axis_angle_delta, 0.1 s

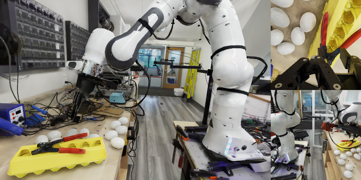R 612 106 162, 26 22 -94, -63 78 1, 37. Camera 368 566 383, 5 -98 -21, -100 -6 5

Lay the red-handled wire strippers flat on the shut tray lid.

done
